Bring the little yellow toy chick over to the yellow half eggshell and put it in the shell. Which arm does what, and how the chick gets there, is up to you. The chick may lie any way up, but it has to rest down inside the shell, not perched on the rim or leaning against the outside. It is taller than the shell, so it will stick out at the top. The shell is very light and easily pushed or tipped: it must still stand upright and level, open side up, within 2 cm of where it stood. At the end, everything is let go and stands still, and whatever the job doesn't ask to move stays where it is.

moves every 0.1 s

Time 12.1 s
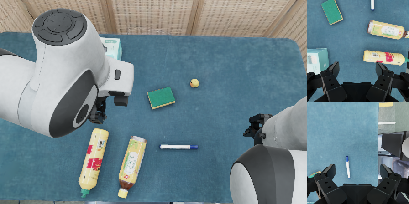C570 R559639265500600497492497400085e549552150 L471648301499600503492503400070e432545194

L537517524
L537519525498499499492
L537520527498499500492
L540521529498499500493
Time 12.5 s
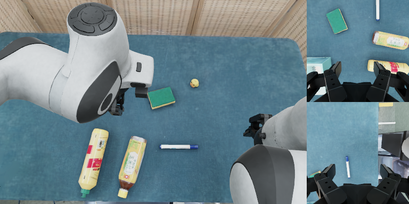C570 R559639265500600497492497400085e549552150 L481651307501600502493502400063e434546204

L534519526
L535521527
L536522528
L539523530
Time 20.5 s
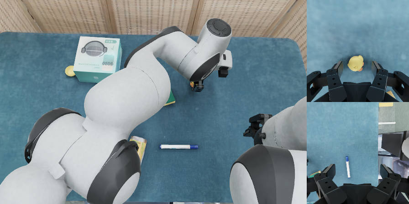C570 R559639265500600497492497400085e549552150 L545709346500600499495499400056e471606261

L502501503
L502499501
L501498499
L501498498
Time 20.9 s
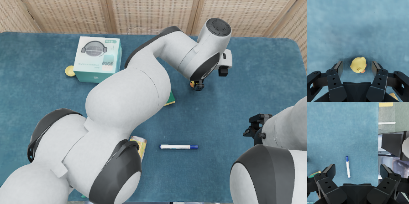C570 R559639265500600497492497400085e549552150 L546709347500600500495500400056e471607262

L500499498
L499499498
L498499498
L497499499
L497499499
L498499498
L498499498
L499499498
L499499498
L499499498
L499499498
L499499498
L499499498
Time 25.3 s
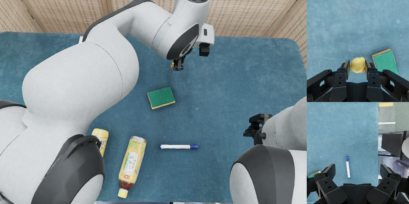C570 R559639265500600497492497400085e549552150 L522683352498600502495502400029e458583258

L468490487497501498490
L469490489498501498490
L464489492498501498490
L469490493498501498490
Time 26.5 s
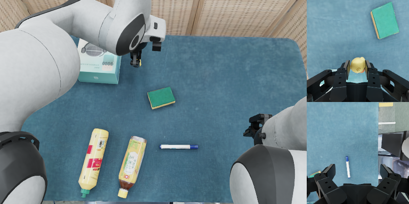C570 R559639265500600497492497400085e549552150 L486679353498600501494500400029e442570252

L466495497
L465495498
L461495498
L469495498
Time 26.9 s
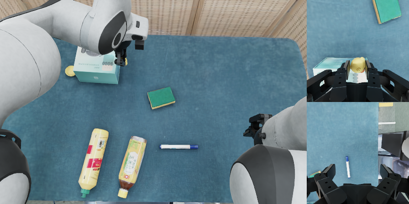C570 R559639265500600497492497400085e549552150 L474679354498600500494500400029e438568251

L467495498
L466496499
L462496499
L470496499
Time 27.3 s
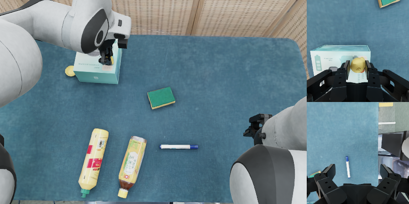C570 R559639265500600497492497400085e549552150 L460679355498600500494500400029e434566250

L468495499
L467495500
L463495500
L470495500
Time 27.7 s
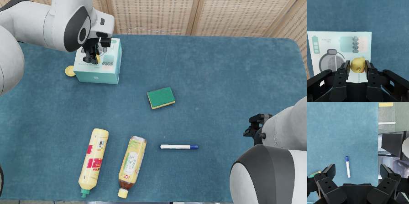C570 R559639265500600497492497400085e549552150 L450679356498600500494500400029e431565249

L468496500
L467496501
L463496501
L470496501
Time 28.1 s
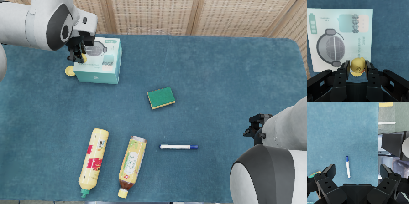C570 R559639265500600497492497400085e549552150 L437679357498600500494500400029e427565249

L469499501
L470502502
L471504502
L473505503
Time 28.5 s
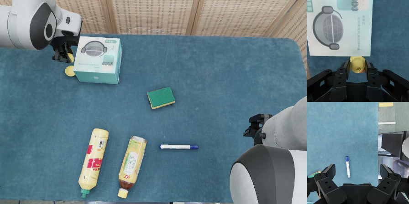C570 R559639265500600497492497400085e549552150 L426679357498600500494500400029e424565249

L483504503
L491509504
L497513505
L500516505
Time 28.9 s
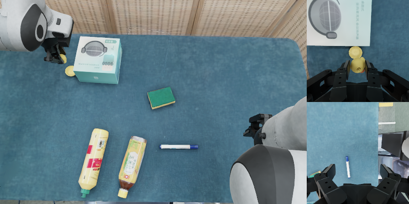C570 R559639265500600497492497400085e549552150 L420681356498600500495500400029e422565249

L500517506
L500516506
L499514507
L499512507
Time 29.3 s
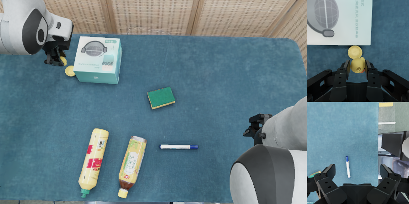C570 R559639265500600497492497400085e549552150 L419684356498600500494500400029e422567251

L499511507
L500510507
L501508507
L503506507
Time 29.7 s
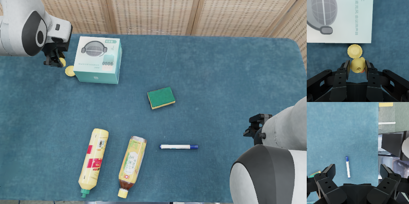C570 R559639265500600497492497400085e549552150 L417686356498600500495500400029e421567251

L504504507
L504503507
L504503507
L503502507
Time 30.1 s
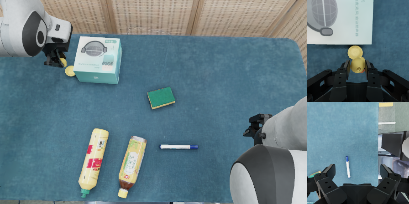C570 R559639265500600497492497400085e549552150 L418687357500600500494500400029e421568252

L502501506
L501500505
L501500503
hold
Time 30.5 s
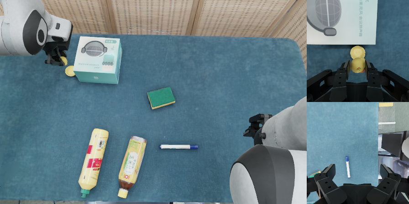C570 R559639265500600497492497400085e549552150 L418687358500600501494501400029e421569253

hold
L501499498
L501499497
L501499497
L501499497
L501499497
L501499497
L500499498
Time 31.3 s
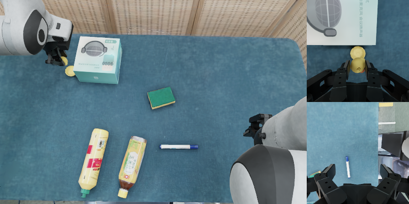C570 R559639265500600497492497400085e549552150 L419688358500600500494500400029e421569253

L500499498
L500498499
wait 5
L501508500
L503517501
L503529501
L503538502
L502540503
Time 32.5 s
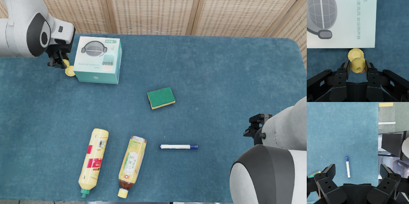C570 R559639265500600497492497400085e549552150 L419692357501600498493498400029e421571255

L500538505
L499533506
L498526506
L498521507
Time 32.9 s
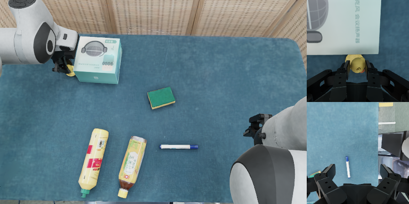C570 R559639265500600497492497400085e549552150 L420700357501600498493498400029e421574258

L497516507502499502490
L497516508502499502490
L497516508502499502490
L497518509503499502490
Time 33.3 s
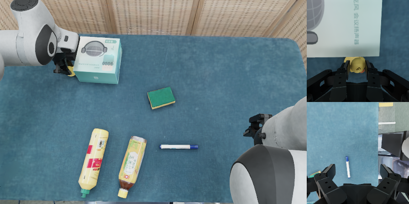C570 R559639265500600497492497400085e549552150 L420702356501600497493497400029e421575258

L496519509503499502490
L496517509503499502490
L496514508502499502490
L496511508502499502490
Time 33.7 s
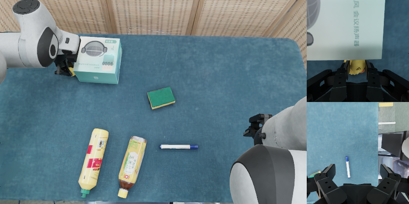C570 R559639265500600497492497400085e549552150 L420704356502600497493497400029e421576259

L496509509503499502490
L496508509503499502490
L496509509503499502490
L496509507
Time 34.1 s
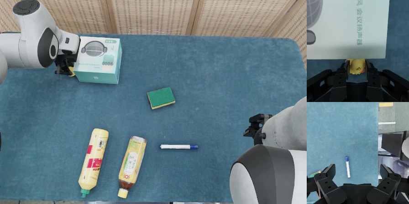C570 R559639265500600497492497400085e549552150 L420705357501600499494499400029e421577260

L497507505
L498504503
hold
L499498500
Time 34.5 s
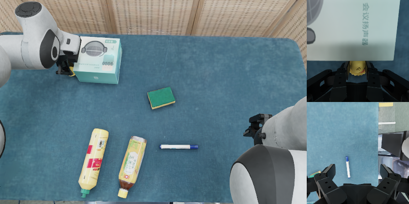C570 R559639265500600497492497400085e549552150 L420707359501600500494500400029e421578261

L499498499
L499498499
L499499498
L499499498
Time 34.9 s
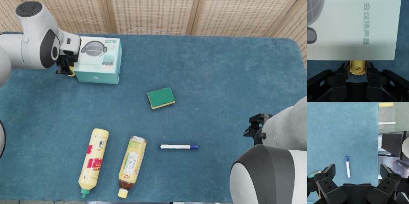C570 R559639265500600497492497400085e549552150 L419707359500600500494500400029e421578261

L500499498
L500499498
L500499498
L500499498
L500499498
L500499498
L500499498
L500499498
L500499498
L500499498
L500499498499500500518
L500499498499500500518
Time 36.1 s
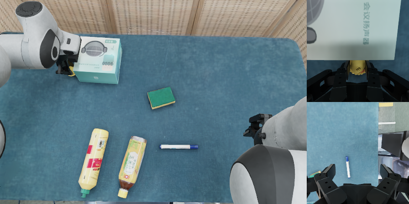C570 R559639265500600497492497400085e549552150 L419707359500600500494500400032e421578261

L500499498499500500518
L500499498499500500513
L500499498
L500499498
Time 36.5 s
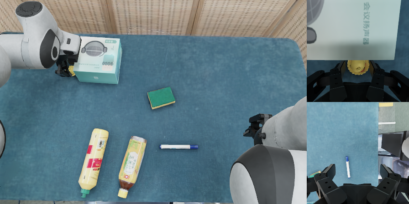C570 R559639265500600497492497400085e549552150 L419707359500600500494500400048e421578261

L500499498
hold
hold
hold
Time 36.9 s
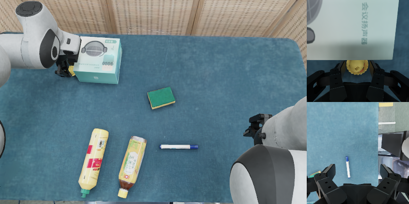C570 R559639265500600497492497400085e549552150 L419707358500600499494499400048e421578261

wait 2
L500490500
L500479500
L500462501
L500448501
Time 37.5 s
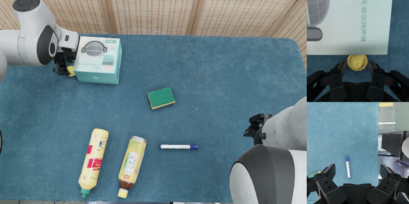C570 R559639265500600497492497400085e549552150 L419701358499600499494499400048e421575259

L501446500
L502450500
L503469499
L504487499
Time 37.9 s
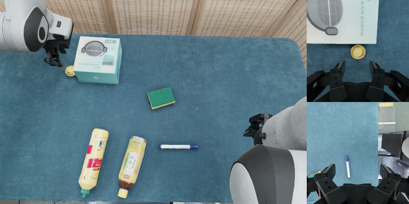C570 R559639265500600497492497400085e549552150 L418686359498600499494499400048e422569253

L505501499
L505507499
L505507499
L505506501
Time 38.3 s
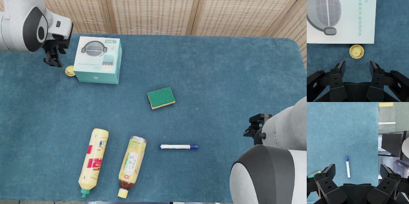C570 R559639265500600497492497400085e549552150 L418686358498600499494498400048e422568253

L505504502
L504503504
L503503504
L502503504
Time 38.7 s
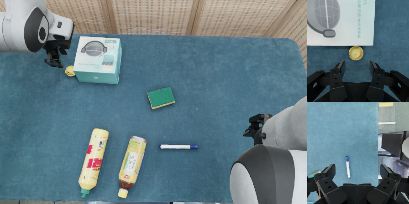C570 R559639265500600497492497400085e549552150 L419686357499600498494498400048e422568253

L501503504
L500502504
L500501503
L500500503
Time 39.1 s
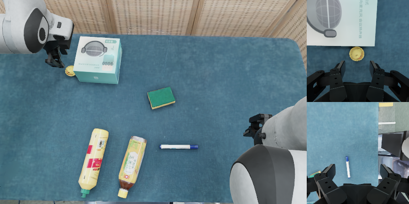C570 R559639265500600497492497400085e549552150 L419687358500600499495499400048e422569253

L501499502
L501499502
hold
hold
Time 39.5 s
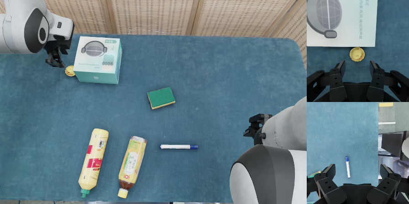C570 R559639265500600497492497400085e549552150 L419687358500600499494499400048e422569253

hold
hold
hold
hold
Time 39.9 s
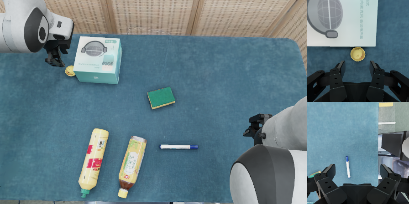C570 R559639265500600497492497400085e549552150 L419686359500600500494500400048e422569253

hold
hold
hold
hold
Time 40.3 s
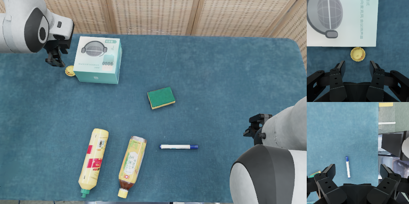C570 R559639265500600497492497400085e549552150 L419687359500600500494500400048e422569253

hold
hold
hold
hold
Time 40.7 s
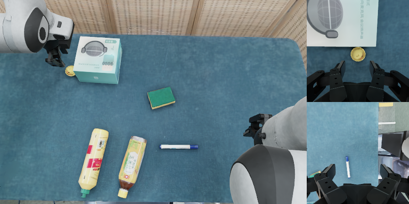C570 R559639265500600497492497400085e549552150 L419687359500600500494500400048e422569253

done
